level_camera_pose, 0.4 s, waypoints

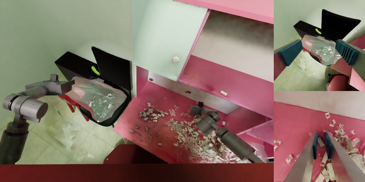R 401 815 372, 16 85 51, 96 -1 -27, 14. L -376 554 406, 0 67 74, 100 -1 2, 74. Base. Camera 845, 0 84 54, 100 0 0
R600704343516585551596499473014 L406639352500567574600499502074 B500500500

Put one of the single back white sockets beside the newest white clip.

R600704342501587550600499498025
